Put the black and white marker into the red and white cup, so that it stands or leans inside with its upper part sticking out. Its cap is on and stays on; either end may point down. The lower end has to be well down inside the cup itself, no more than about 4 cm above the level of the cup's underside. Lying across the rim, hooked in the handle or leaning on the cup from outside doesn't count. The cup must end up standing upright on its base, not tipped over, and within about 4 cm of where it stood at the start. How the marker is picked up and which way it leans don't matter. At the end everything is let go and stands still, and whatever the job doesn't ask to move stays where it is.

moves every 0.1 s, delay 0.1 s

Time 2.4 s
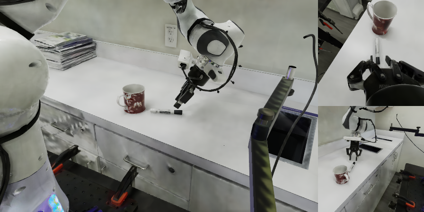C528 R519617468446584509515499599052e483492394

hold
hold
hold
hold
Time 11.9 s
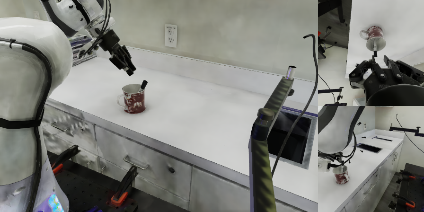C528 R476588481557582494514497599045e429466388

R494487495497500500539
R497495495496500500530
R498497495496500500521
R498497495496500500512
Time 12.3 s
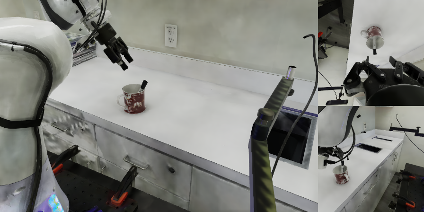C528 R475584481557582494515497599081e430464385

R498497495496500500500
R497497497
R498497499
R499497501
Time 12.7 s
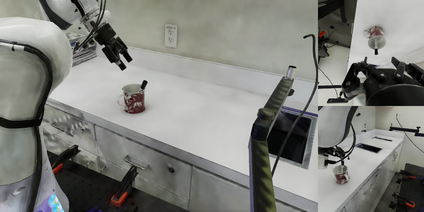C528 R474584480557582492515500599089e429464385

R501497502
R502498501
R502500501
hold
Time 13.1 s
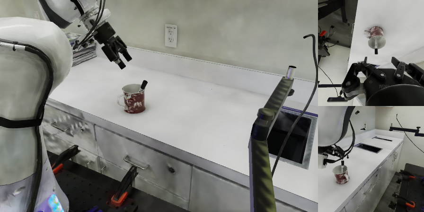C528 R474583480557582491514500599089e429464385

hold
hold
hold
hold
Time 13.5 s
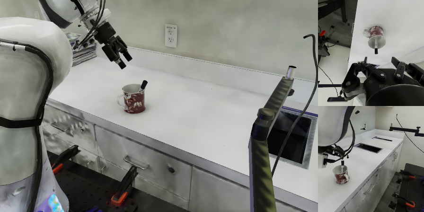C528 R474583480557582491515500599089e429464385

hold
hold
hold
hold
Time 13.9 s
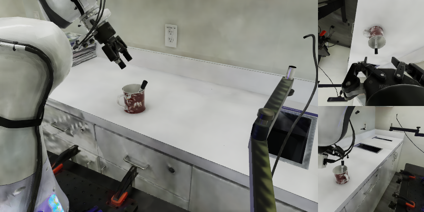C528 R474583480557582491514500599089e429464385

hold
hold
hold
hold
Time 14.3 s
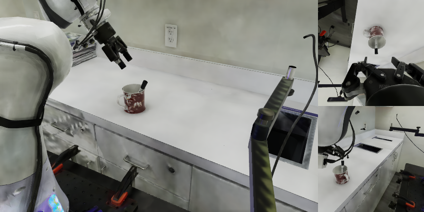C528 R474583480557582491515500599089e429464385

done
